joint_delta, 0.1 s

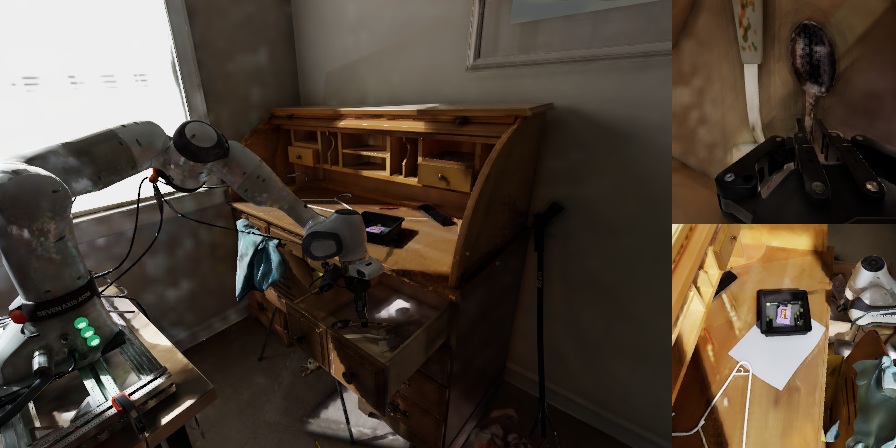R joints 8 78 -40 -83 54 144 5, 589 -321 196, -3 -16 -99, 81 57 -12, 11. Camera -43 -804 847, 69 62 -38, 65 -76 -6

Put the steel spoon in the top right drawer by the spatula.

R503495499491499498499489
